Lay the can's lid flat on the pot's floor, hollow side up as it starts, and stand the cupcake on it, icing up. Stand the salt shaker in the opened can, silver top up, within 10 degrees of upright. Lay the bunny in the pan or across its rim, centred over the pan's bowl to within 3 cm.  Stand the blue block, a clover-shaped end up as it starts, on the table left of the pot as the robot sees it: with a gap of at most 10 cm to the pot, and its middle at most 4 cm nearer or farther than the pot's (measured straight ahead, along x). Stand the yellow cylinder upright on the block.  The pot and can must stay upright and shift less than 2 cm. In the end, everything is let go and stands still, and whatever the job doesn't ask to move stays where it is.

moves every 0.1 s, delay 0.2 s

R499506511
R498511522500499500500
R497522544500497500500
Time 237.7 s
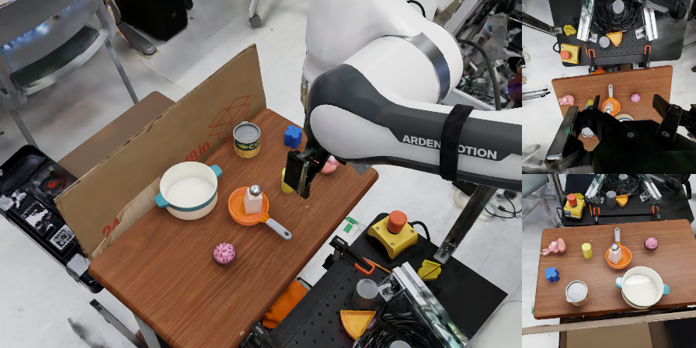C553 R528664367501600499431500428088e612580284

R497531564500495500500
R497538579500493499500
R496541587500492498500
R495542590500491498500
R493542591501490498500
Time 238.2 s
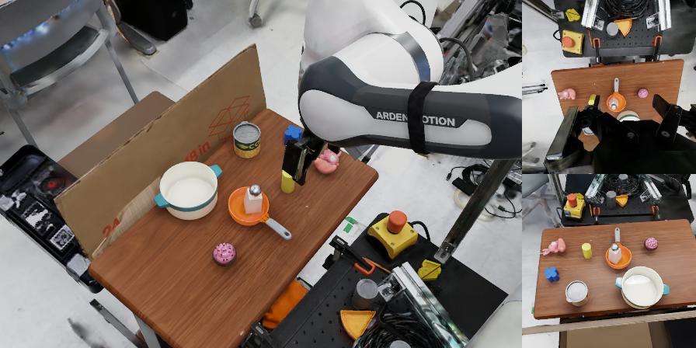C553 R527672381499600499434499425088e604577293

R493541592501489498500
R493541591501489498500
R492541591500489499500
R490541590500489500500
R489543590500490500500
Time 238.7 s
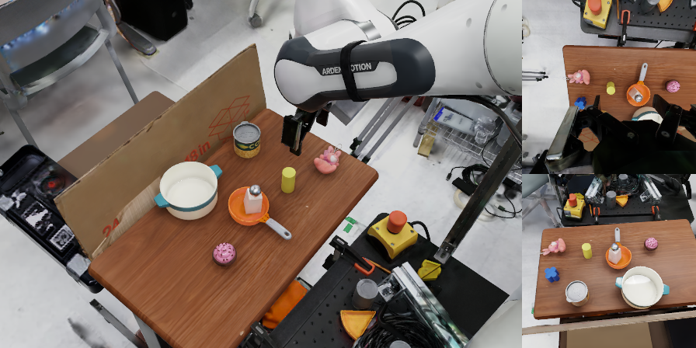C553 R527688411500600500443500418088e585576317

R488545589500490501500
R488551584500491501500
R488557580500492501500
R488560566500494501500
R488561554500496501500
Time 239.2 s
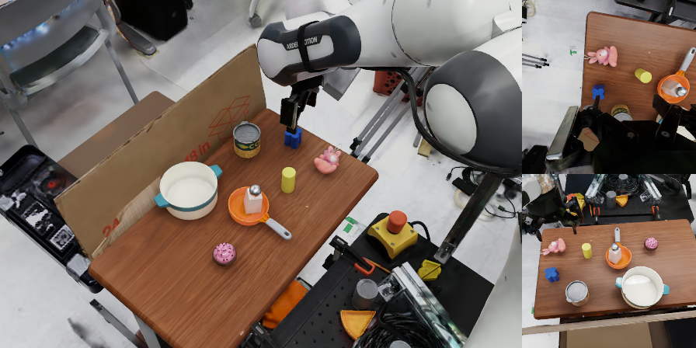C553 R525705439501600500453500412088e569587340

R490550534500497502500
R492539519
R494520511
R494506507501500503500
R495496507501500503500
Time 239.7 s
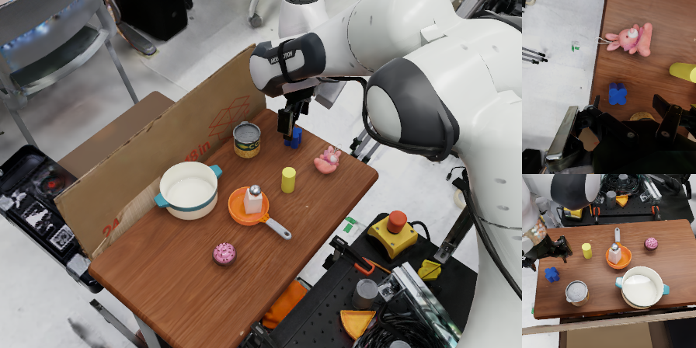C553 R524726452503600499457500410088e561601355

R495494507501500503500
R496494506501500503500
R496495505
R497496504
R498498503
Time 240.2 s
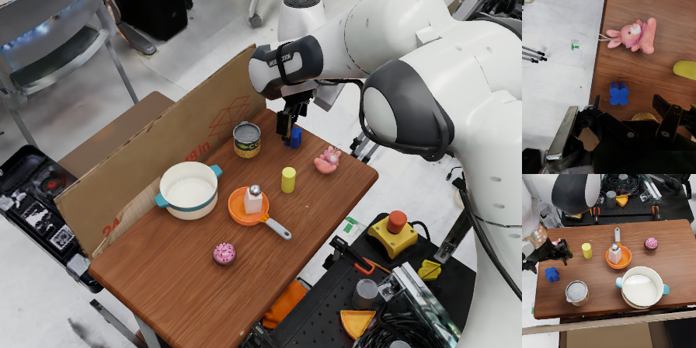C553 R523727453502600499457500410088e560602356

R499499501
hold
hold
hold
hold
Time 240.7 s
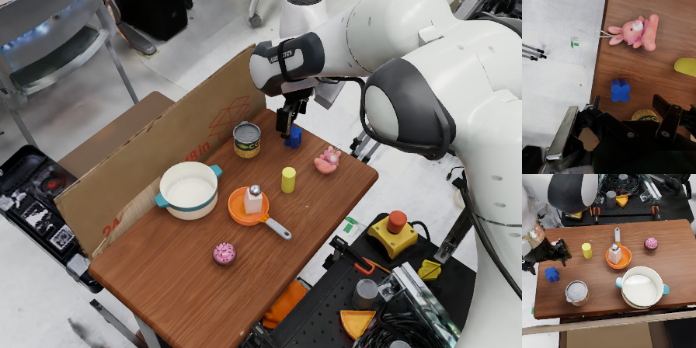C553 R523727454500600500457500410088e561603357

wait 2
R500511505500501500500
R499523510500503500500
R501532508500503500500
R502538505500503499500
R501529504500503499460
R499518503500502499460
R497507504500502500460
R497501504501502500460
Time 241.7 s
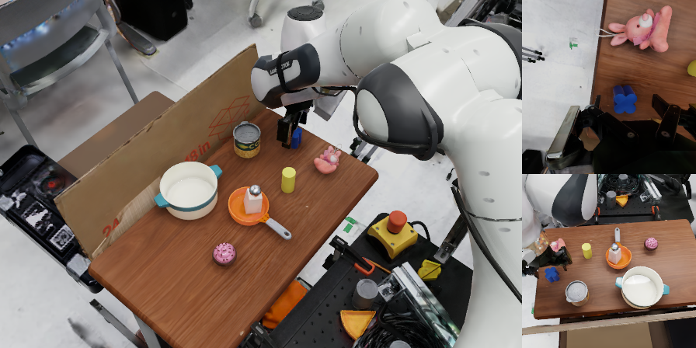C553 R524736454500600499455499411081e559607360

R497500504501502500460
R498501503500502500460
R499502502500502500460
R499502501500501499461
R500502501500501499464
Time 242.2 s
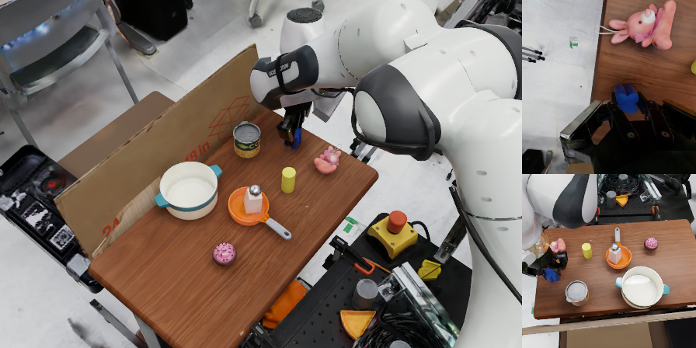C553 R523736455500600500455500411038e559608360

R500502500500500499464
R500502500500500499464
R501502500
R501502499
R501502499
R501502499
R502489496
R503475492
R493453483499501499490
R482430474499503499490
R463427461500508499490
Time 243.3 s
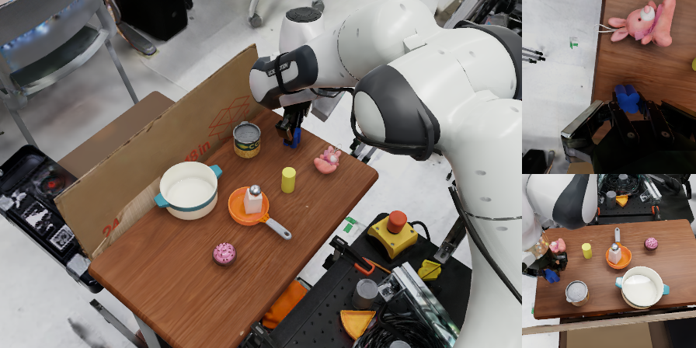C553 R522736455500600500453500412036e559607360

R449433450500513499490
R442452438500517499490
R442469432500521499490
R445480430500524498490
R447484431500526498490
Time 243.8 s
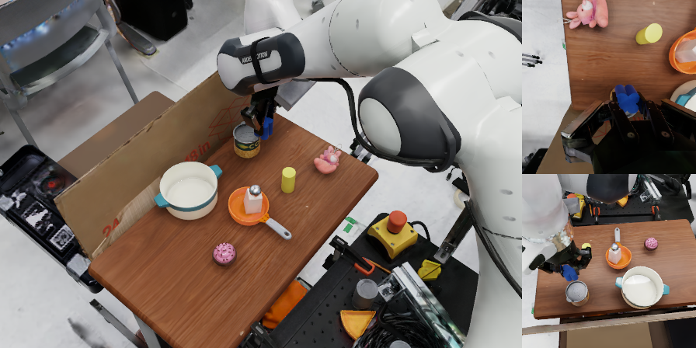C553 R502716443499600500441499419036e556599349

R448483433500527498490
R448482435501528498490
R448480436501528499490
R448480437501527499490
R447480439500525499490
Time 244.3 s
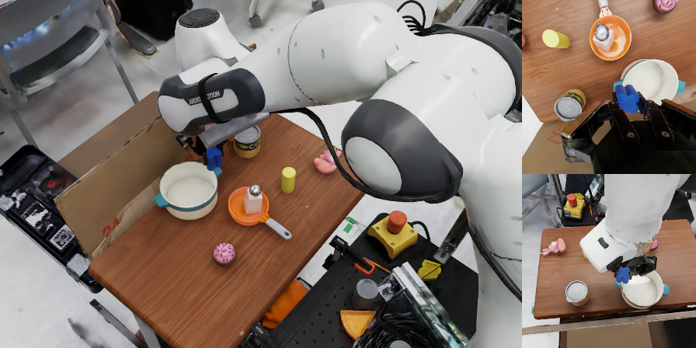C553 R475714417499600499418499443036e549596339

R445481441500524498490
R445494445500521498490
R443509449501519498490
R453533465501513498490
R463551480501508498490
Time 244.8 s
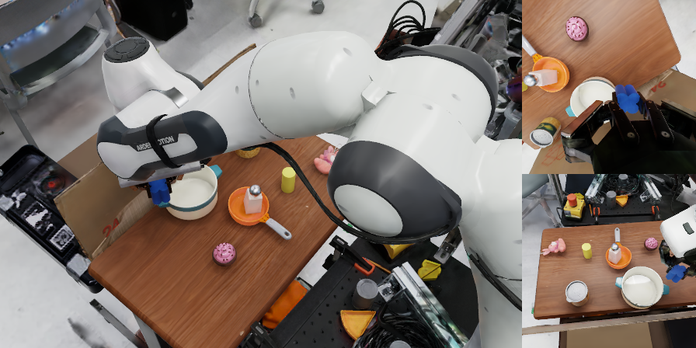C553 R451711392499600499404498471036e542597330

R479557496501504499490
R489556507
R496540508
R499525505
R499510503
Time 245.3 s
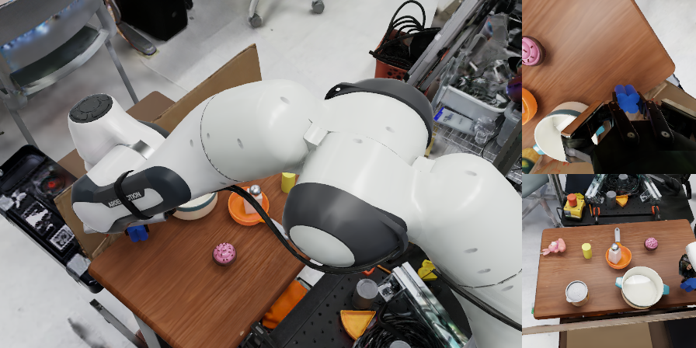C553 R441731384502600500402502480036e531608329

R499502501
R500502500
R501505499
R502505499
R502505499
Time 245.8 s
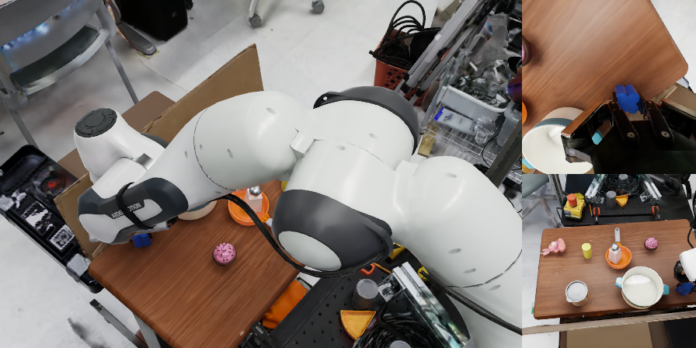C553 R441736384502600501402502480036e528611330

R502505499
R502505499
R502505499
R502505499
R502505499
R502505499
R502500499499501502519
R502495499499501502519
R502495499499501502522
R502495499499500502516
R502494499499500502507
R502494499
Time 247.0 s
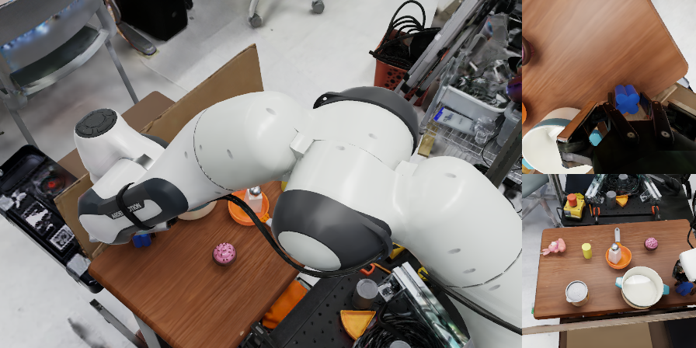C553 R441737384502600501402502480054e528611330

R502494499
R502494499
R502495498
R503495497
R503495496
R503495497
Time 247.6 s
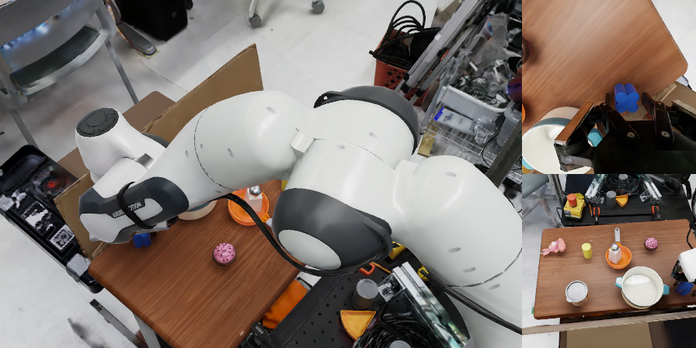C553 R441737385501600501402501480058e529611330

R506482496
R508471496
R516452508499498500500
R524438519499497499500
R537442541499493498482
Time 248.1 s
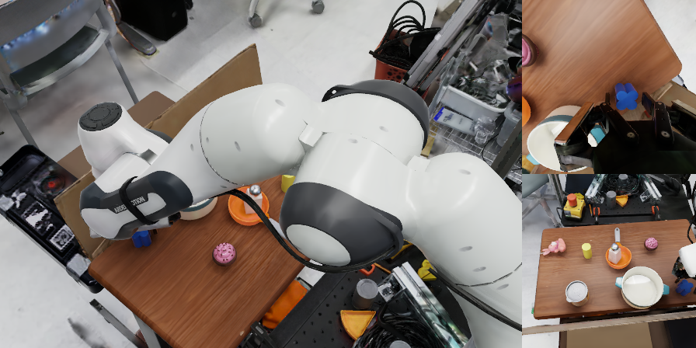C553 R441732384499600500402499480058e531608330

R547453558500490498482
R556473569500487497485
R561489573501484496494
R562499572501482496500
R560502571501481496500
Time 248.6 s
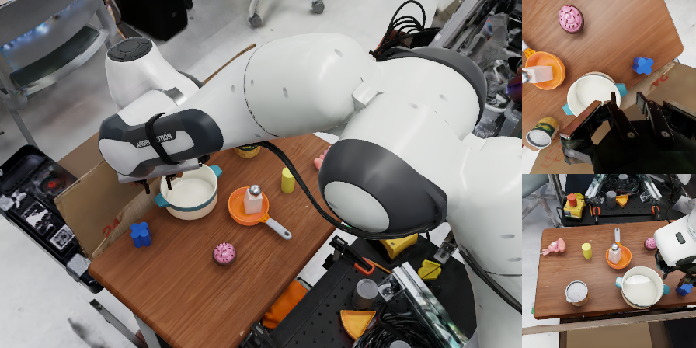C553 R454713402497600499405497470040e542599334

R559502570501481496500
R557501570501481497500
R551504567501484497500
R545507564500486497500
R530514550500490496500
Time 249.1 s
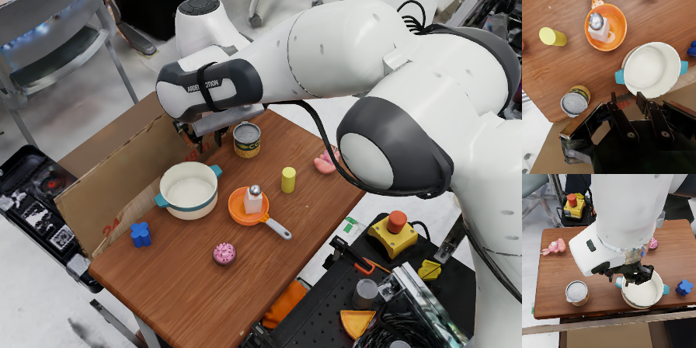C553 R478712428497600500413497450040e549598343

R517521537500493496500
R503520522500496497500
R496516513500497497500
R493510510500498498500
R493506510
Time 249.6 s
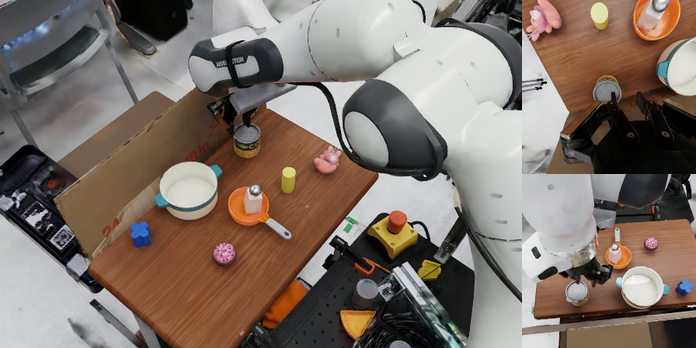C553 R491715442498600500419498442040e552601350

R495504511
R496505511
R497505509
R498503508
R499500506
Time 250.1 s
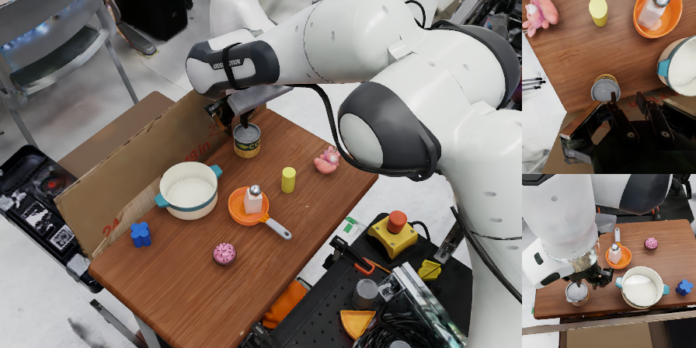C553 R489716443498600499419498441040e551603351

R501498504
R502497502
R503497500
R503498499
R502499498
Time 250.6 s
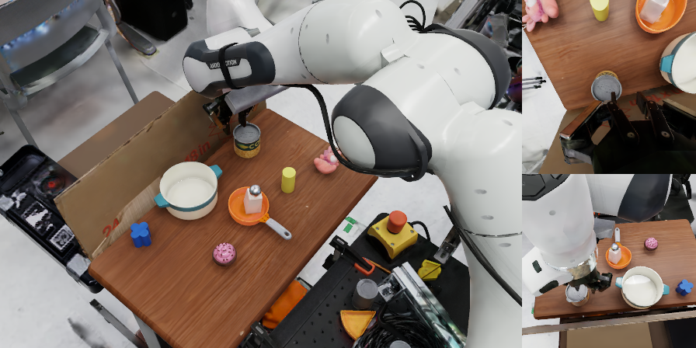C553 R489717445499600499420499441040e550605352

R502499498
R501499498
R501499498
R501499497
R501499497
R501499497
R501499497
R501499497
R501499498
R501498498
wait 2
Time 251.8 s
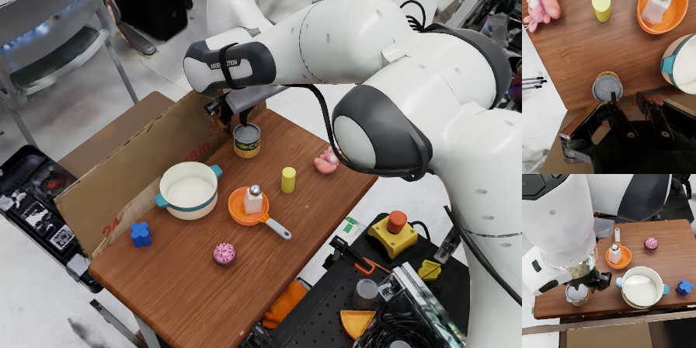C553 R489717445500600499420500440040e550605352

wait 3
R499501501
R497512504
R495523507
R495532508
R494539509
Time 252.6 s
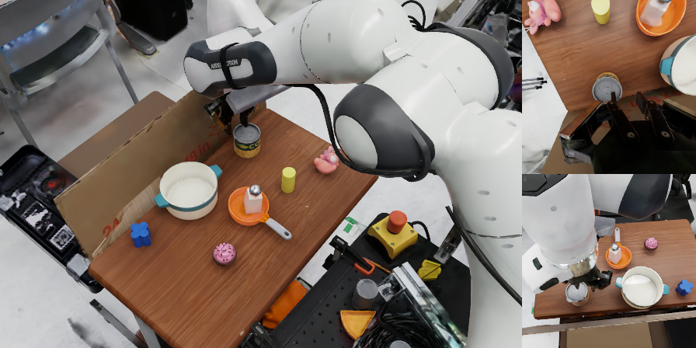C553 R490717444500600499420500441040e550605352

R495536506
R496529504
R495519504
R495510504
R494506504501500502460
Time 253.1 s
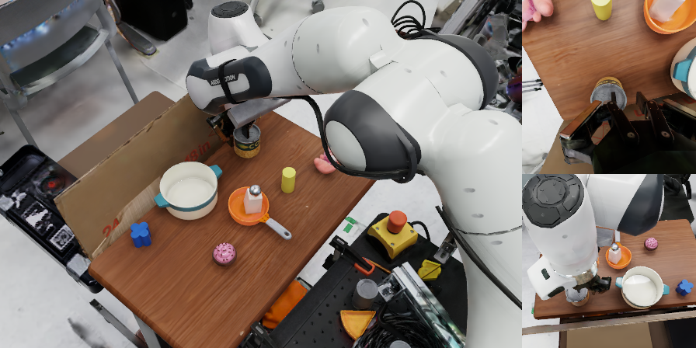C553 R490727444502600499420501441040e548609354

R494505504500500502460
R494505503500500501463
R494505503500500501472
R495506502500500501481
R495506502500500501490
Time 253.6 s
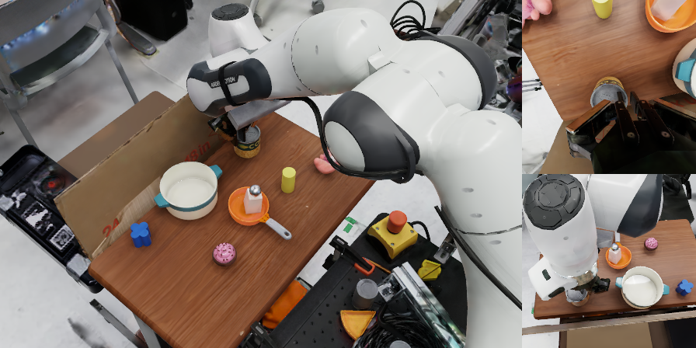C553 R490728444501600500420501441014e548609354

R495506502500500501494
R495506502500500501494
R495506502500500501494
R495506502
R496506502
R496506502
R496506502
R496500501
R497495500
R497488500
R498481500
R498471496
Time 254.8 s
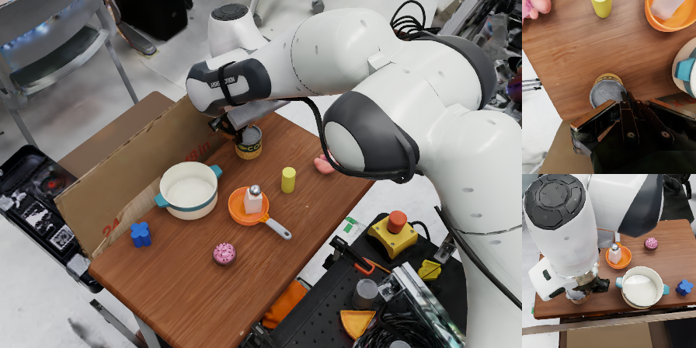C553 R489728444501600500420501440006e548609354

R498463491499500501494
R485456474496499503494
R474453458494499504494
R462458442493498507494
R457465431491498508494
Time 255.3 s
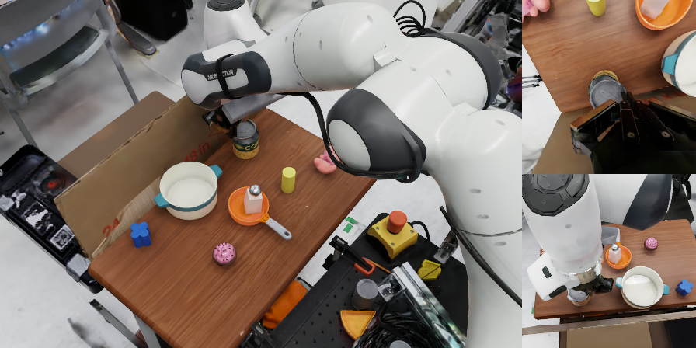C553 R484719442498600500420498439006e549606352

R457477424491498509494
R460486422490498508494
R465503431492499507494
R469516441494499506494
R479529461496500504494
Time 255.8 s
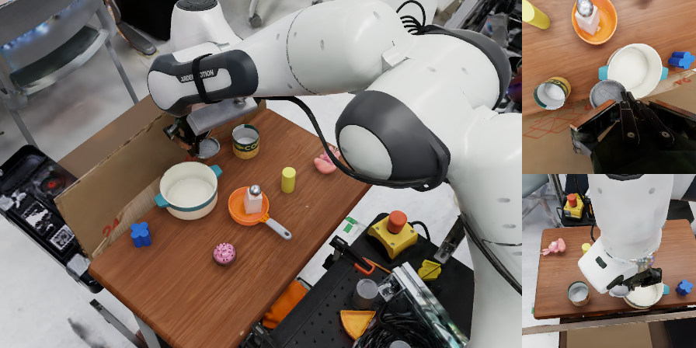C553 R466713420489599491423485437006e549601346

R487537477498501503494
R494542491
R498545498
R503538498
R506531496
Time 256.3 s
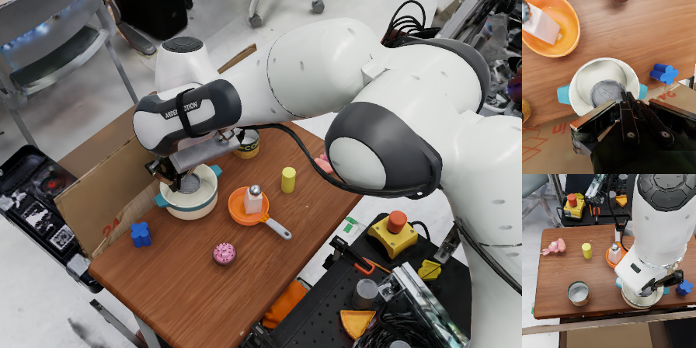C553 R458726407485598487425481437006e545603345

R505515496
R504503497
R503497498
R503496498
R503496498
